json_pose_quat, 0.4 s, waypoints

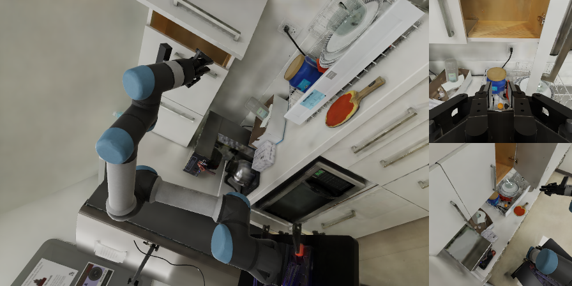R 468 -267 567, 86 26 -44, 29 -96 1, 24. Camera -83 -782 539, 49 86 -15, 31 -33 -89
{"arm": {"position": [0.468, -0.267, 0.567], "rotation": [0.075, -0.838, -0.126, -0.526], "gripper": 0.024}}

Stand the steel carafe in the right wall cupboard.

{"arm": {"position": [0.441, -0.194, 0.551], "rotation": [0.039, -0.835, -0.058, -0.545]}}
